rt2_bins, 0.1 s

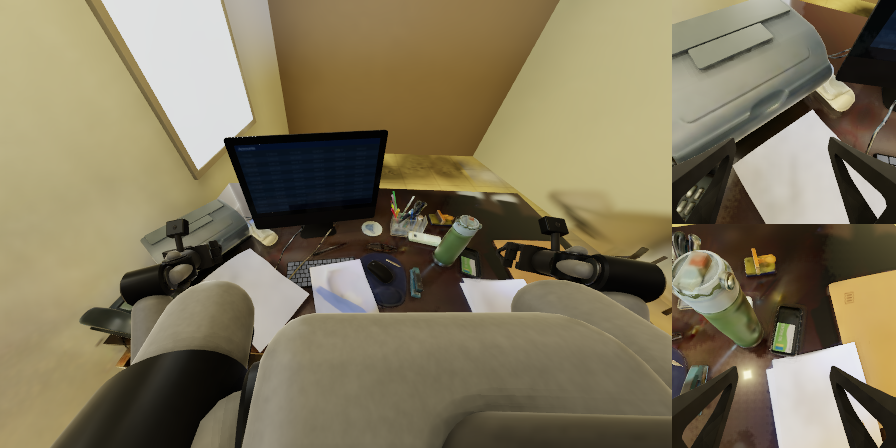R 371 -469 230, 68 -18 -71, -26 -97 0, 86. L 411 460 195, 76 20 -62, 28 -96 4, 85. Base. Camera 62 60 678, 70 -1 -72, -1 -100 1

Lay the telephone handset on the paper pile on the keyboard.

0 128 128 128 128 128 128 12 120 148 130 125 132 150 14 128 128 128
